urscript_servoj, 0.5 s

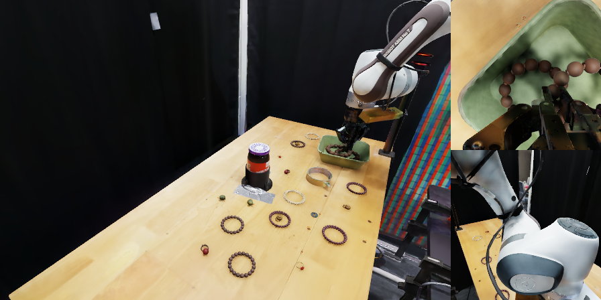R joints -22 22 -3 -130 6 152 4, 479 -232 50, 0 0 -100, 56 83 0, 15. Camera 357 658 484, 55 -67 -50, -78 -63 -1
servoj([-0.3869, 0.3855, -0.0530, -2.2671, 0.0963, 2.6563, 0.0614])
rq_move(212)

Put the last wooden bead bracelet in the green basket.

servoj([-0.3888, 0.4300, -0.0525, -2.2326, 0.0975, 2.6693, 0.0561])
rq_move(254)
